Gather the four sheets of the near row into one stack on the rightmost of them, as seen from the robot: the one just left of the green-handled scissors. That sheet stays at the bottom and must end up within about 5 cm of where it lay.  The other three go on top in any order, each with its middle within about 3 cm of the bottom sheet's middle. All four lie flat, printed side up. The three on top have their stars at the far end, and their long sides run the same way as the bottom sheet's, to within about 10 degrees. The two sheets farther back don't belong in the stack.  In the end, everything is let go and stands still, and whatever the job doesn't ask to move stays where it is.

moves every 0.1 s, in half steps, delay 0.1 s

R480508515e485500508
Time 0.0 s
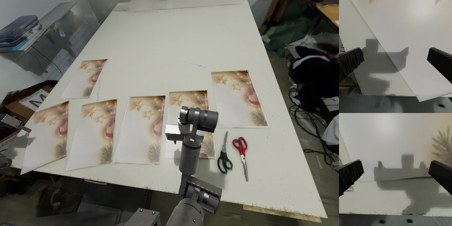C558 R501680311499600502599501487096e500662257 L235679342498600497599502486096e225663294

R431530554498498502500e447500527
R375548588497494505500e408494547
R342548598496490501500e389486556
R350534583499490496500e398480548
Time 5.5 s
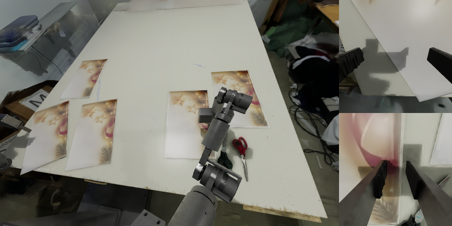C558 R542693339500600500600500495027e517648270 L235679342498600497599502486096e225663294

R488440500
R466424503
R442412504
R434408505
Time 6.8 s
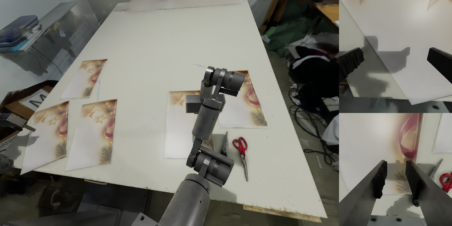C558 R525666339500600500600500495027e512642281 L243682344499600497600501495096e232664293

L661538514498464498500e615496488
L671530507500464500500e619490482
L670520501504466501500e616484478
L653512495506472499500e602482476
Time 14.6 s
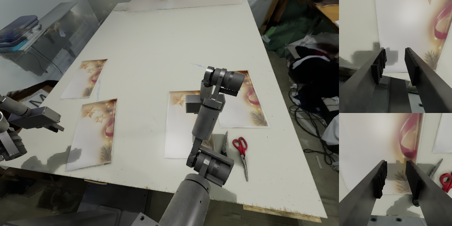C558 R525666339500600500600500495027e512642281 L333652325502600501599498514027e279634313

Re500502498 Le477484527
Re500502498 Le479484525
Re500502498 Le479482525
L462478491499500506500
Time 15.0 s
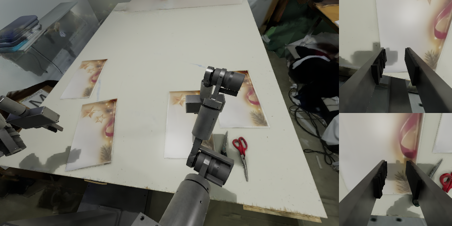C558 R525666339500600500600500495027e512642281 L333652325502600501599498514027e275632317

L462478491
L492494497
hold
hold
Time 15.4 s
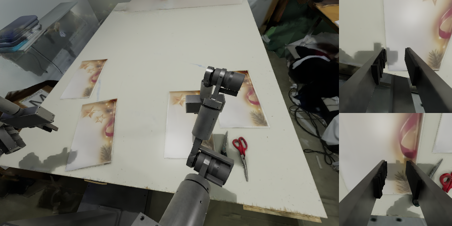C558 R525666339500600500600500495027e512642281 L328649324500600501599500514027e274631319

hold
hold
hold
hold
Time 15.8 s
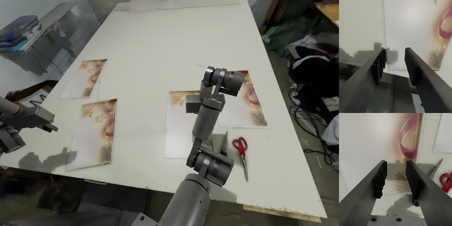C558 R525666339500600500600500495027e511642281 L328649324500600500599500514027e274630320

hold
R483508506e490504501
R435528525498496502500e463508509
R370550542494492503500e424514520
R311562548492492503500e390516523
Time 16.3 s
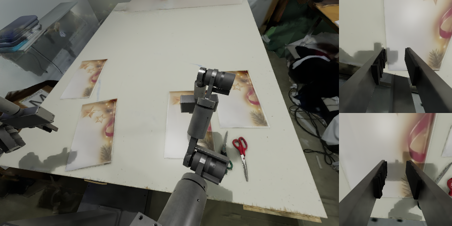C558 R515670343499600499600501496027e505643282 L328649324500600500599500514027e274630320

R260568545494490503500e366514520
R218568531496486501500e344510513
R198556505498486500500e337500504
R194544479500486500500e335492492
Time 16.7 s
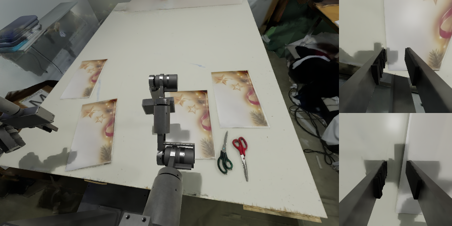C558 R461685351498600495600502503027e476645285 L328649324500600500599500514027e274630320

R213530456502486498500e346484481
R242516441504488499500e361480475
R287506436506490501500e387480469
R345502445506494499500e418482473
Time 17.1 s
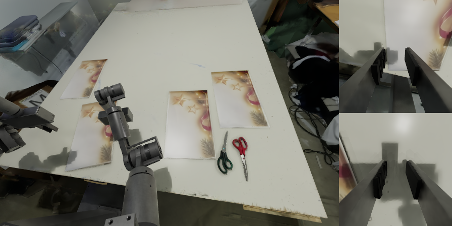C558 R402691342499600498599501511027e446642282 L328649324500600500599500514027e274630320

R408498464e451488482
R470498486e483496494
R495500497
hold
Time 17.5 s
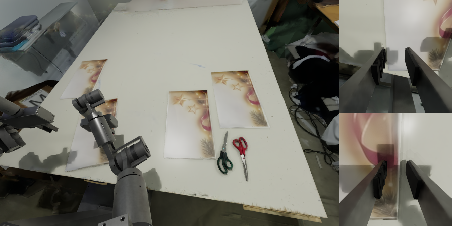C558 R385691336500600500599500513027e435640279 L328649324500600500599500514027e274630320

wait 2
R500512500
R502524502
R502528500
R502516500
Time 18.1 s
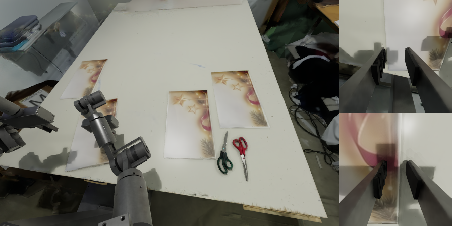C558 R385694336500600500599500513027e436640278 L328649324500600500599500514027e274630320

R502508500
R500508500
R500506498500498502473
R500502500500498502473
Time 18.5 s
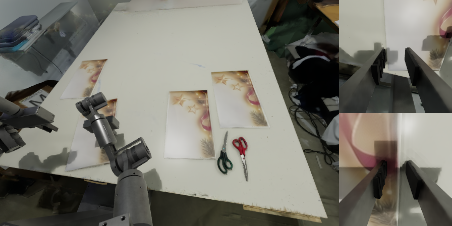C558 R386696336500600500599500513027e436641278 L328649324500600500599500514027e274630320

R500500500500500500493
R500500500500500500493
R500500500500500500493
R500474500
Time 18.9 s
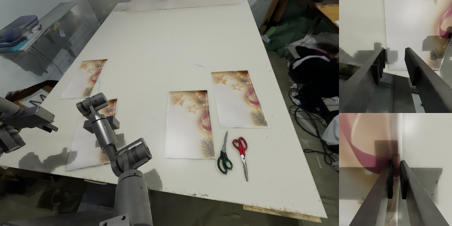C558 R386696336499600500599501514008e436641278 L328649324500600500599500514027e274630320

R500450500
R516440502
R533432502
R521462503
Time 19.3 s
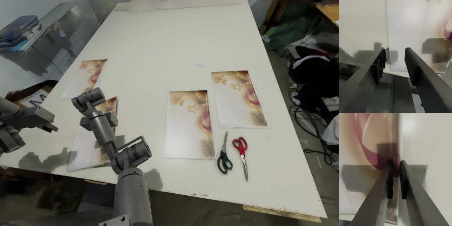C558 R388686336499600500599501514008e436640279 L328649324500600500599500514027e274630320

R505494503
hold
hold
hold
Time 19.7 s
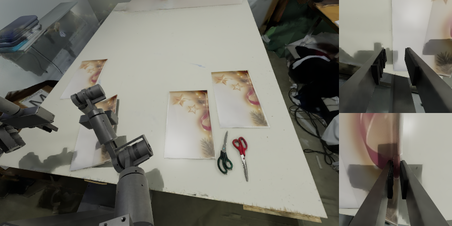C558 R390683336499600500599501514008e438639281 L328649324500600500599500514027e274630320

R507500505e502502500
R531502518e515504504
R563508534500502502493e531510506
R597512547499504504493e544514508
R631514557499504504493e556516511
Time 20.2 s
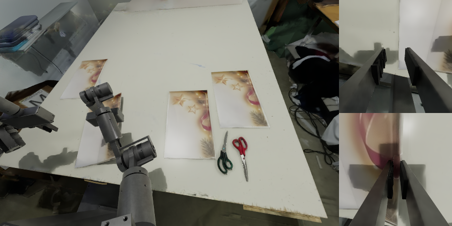C558 R400684341498600500599502513008e443641282 L328649324500600500599500514027e274630320

R660516561499506504493e568516511
R685518555499508504493e578516510
R712520544500508502493e586518506
R730520529500510500493e591516504
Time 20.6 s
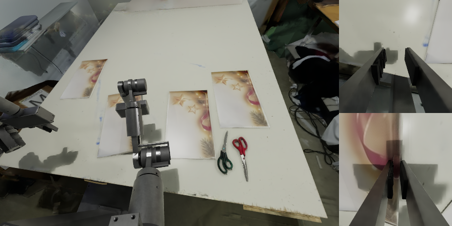C558 R437687354495600499599505510008e458644284 L328649324500600500599500514027e274630320

R740516514500510498493e595512501
R745512493502510498493e596510497
R741508473502512498493e596508491
R722504457499510496493e589502490
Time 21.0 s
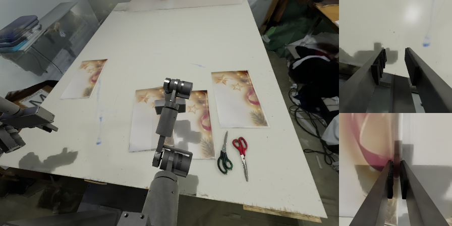C558 R489690355496600500600504504008e478647283 L328649324500600500599500514027e274630320

R703500446499510496493e583500489
R672496442500508498493e571498488
R638494447500508498493e557496488
R599494456500506498493e543498490
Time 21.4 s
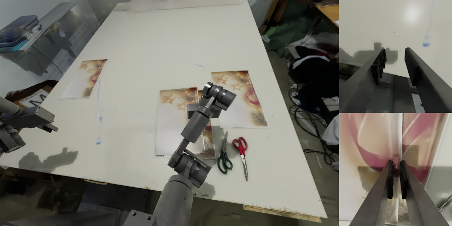C558 R527690345498600500600502498008e493647281 L328649324500600500599500514027e274630320

R555496474e524498495
R521500491e508500497
hold
hold
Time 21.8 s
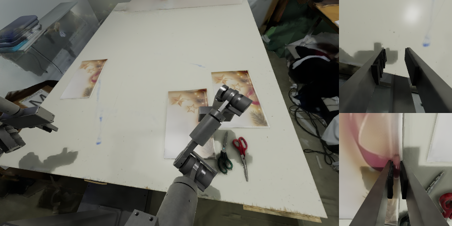C558 R541689339499600500600501496008e499646280 L328649324500600500599500514027e274630320

hold
hold
R500512498
R500524498
R500516500
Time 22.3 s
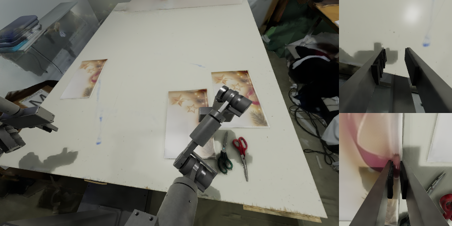C558 R541691339500600500600500495008e499647279 L328649324500600500599500514027e274630320

R500502500500500500520
R500500500500502500520
R498500500500500500507
hold
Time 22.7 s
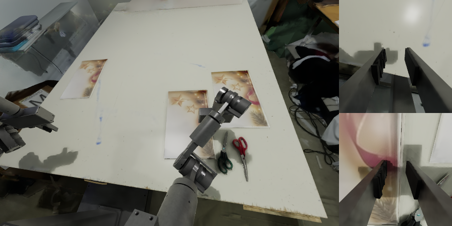C558 R541693339499600500600501495027e499647279 L328649324500600500599500514027e274630320

hold
hold
R505470495
R511440488
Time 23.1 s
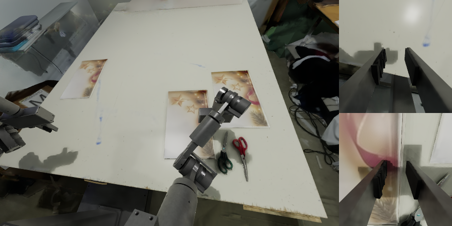C558 R541691338499600500600501495027e500647279 L328649324500600500599500514027e274630320

R536430471
R558426452
R563424445500502498500
R563428445
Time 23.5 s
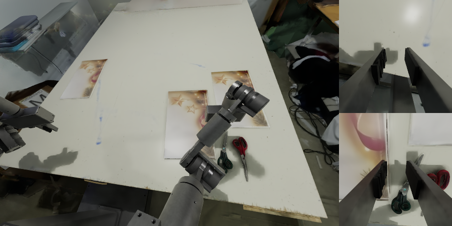C558 R550676330499600500600501496027e507644280 L328649324500600500599500514027e274630320

R538458469
R509490495
hold
hold
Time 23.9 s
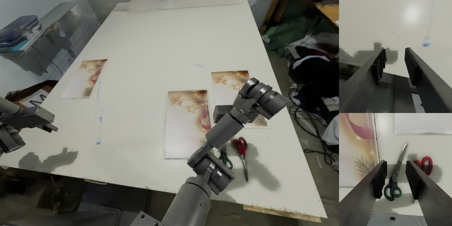C558 R556669325500600500600500495028e513641279 L328649324500600500599500514027e274630320

hold
hold
hold
hold
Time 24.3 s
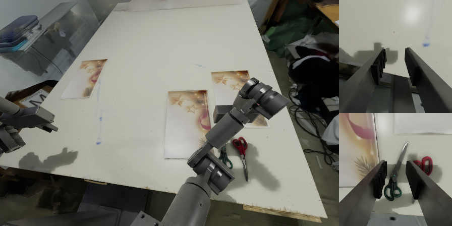C558 R556669325500600500600500495028e513641279 L328649324500600500599500514027e274630320

hold
hold
hold
hold
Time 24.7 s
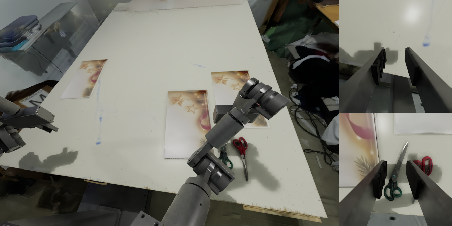C558 R556669325500600500600500495028e513641279 L328649324500600500599500514027e274630320

hold
hold
hold
hold
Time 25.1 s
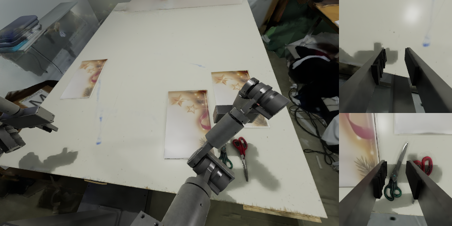C558 R556669325500600500600500495028e513641279 L328649324500600500599500514027e274630320

done
